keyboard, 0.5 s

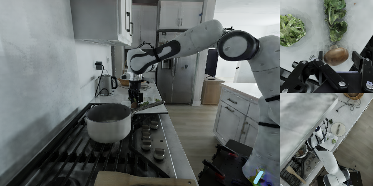R -21 335 809, 3 100 -1, 55 -2 -84, 64. Camera 421, 1 30 95, 100 -2 0

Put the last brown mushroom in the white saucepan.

> x11
